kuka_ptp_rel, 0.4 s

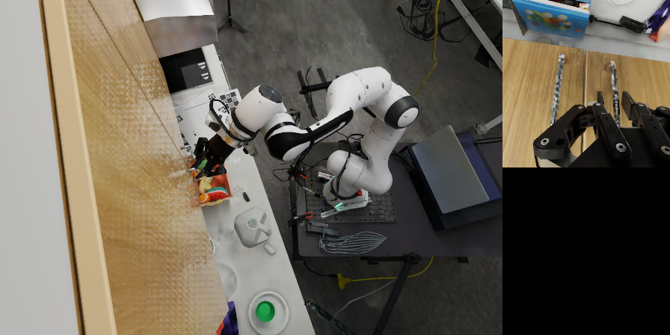R joints 63 -34 -46 -116 -14 138 -12, 594 85 596, 64 39 -67, -52 85 0, 31. Camera 425 383 1474, 0 -33 -94, -100 -1 0

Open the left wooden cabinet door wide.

PTP_REL {A1 -0.43, A2 0.61, A3 0.18, A4 -0.24, A5 0.49, A6 0.70, A7 -0.43}
GRIP(0.4)
